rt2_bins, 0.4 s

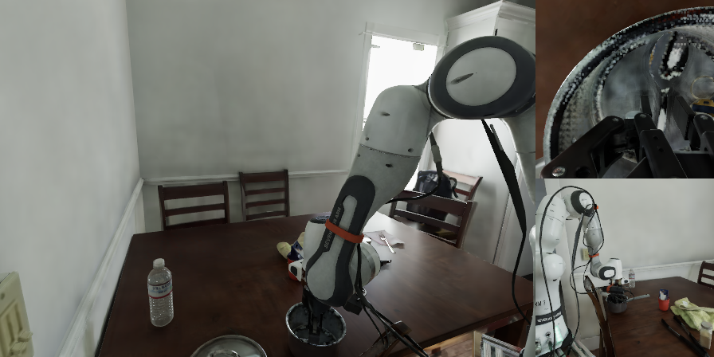R 430 27 21, 0 0 -100, -44 90 0, 28. Camera 175 569 590, 60 -77 -22, -78 -62 3

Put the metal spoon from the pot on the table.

0 128 128 127 128 128 128 255
